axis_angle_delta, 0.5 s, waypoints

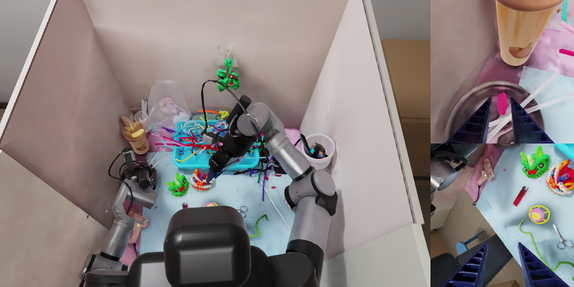R 360 -44 287, -27 54 -80, 52 -62 -59, 43. L 512 263 74, 69 19 -70, 26 -97 0, 29. Camera -20 -38 1319, 44 -2 -90, -7 -100 -1

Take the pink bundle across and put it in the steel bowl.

right position: 0.0 0.0 0.0; rotation: 0.43 -0.73 0.52 0.1; gripper: 4.3
left position: -3.6 -2.6 5.7; rotation: -0.83 -0.46 -0.30 0.4; gripper: 3.0
